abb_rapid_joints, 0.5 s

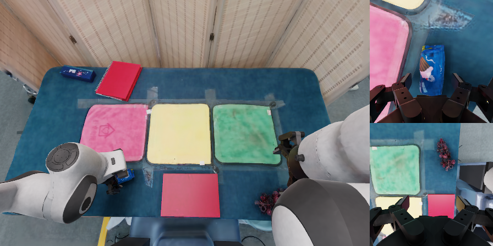R joints 0 -41 1 -153 -1 113 46, 337 -250 325, 4 -2 -100, -100 -1 -4, 85. L joints 40 4 -37 -165 12 168 15, 348 246 42, 0 0 -100, -93 -37 1, 72. Camera 264 -34 761, 40 3 -91, 3 -100 -2
T_ROB_R: MoveAbsJ [0.3,-41.4,0.6,-152.6,-0.9,113.2,45.7], vmax, fine, tool0;
T_ROB_R: g_MoveTo 84.9;
T_ROB_L: MoveAbsJ [40.0,4.5,-37.2,-164.6,11.6,167.6,14.6], vmax, fine, tool0;
T_ROB_L: g_MoveTo 71.8;

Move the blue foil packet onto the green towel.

T_ROB_L: MoveAbsJ [34.3,9.1,-28.3,-163.2,25.3,170.1,4.4], vmax, fine, tool0;
T_ROB_L: g_MoveTo 72.0;
